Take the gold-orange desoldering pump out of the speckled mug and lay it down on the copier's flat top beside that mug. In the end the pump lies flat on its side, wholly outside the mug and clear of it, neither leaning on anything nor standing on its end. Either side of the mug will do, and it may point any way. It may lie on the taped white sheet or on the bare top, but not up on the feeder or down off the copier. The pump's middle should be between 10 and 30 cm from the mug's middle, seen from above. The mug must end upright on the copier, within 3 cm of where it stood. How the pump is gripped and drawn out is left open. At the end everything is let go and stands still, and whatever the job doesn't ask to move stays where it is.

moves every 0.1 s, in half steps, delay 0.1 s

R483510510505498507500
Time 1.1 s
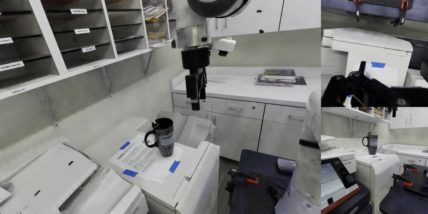C527 R524563361505599489460492409088e621484303

R464522519509494513500
R439538533516490524500
R422550541521486532500
R418552543525484534500
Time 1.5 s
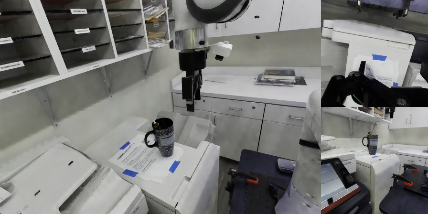C527 R515567366494600496464494407088e620483304

R420548543527484537500
R424540541529484537483
R430534540531482537483
R436526536533482535470
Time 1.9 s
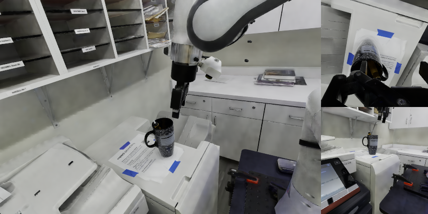C527 R503572372475596509471502404072e619482305

R443520535533482535479
R449512530533484535473
R455506526533484535482
R464500521531484531486
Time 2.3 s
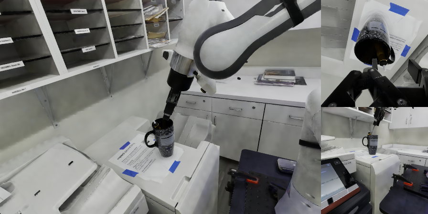C527 R495574377458588522476513404044e618482306

R472498516530486529492
R481496512524488522500
R487494509520490518500
R495496508515494511500
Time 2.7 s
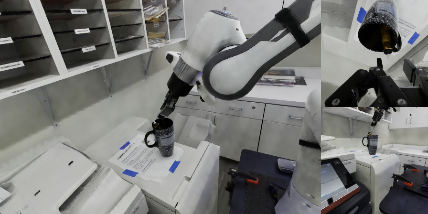C527 R491574378448581529478520405040e617482306

R499496508509496507500
R501498508508496505500
R503498508506498503500
R503498508506498503500
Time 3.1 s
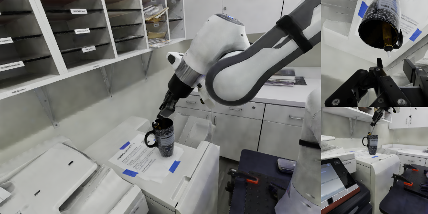C527 R491573378446579530479522405040e617482306

R503498508
R503500506
R504500504
hold
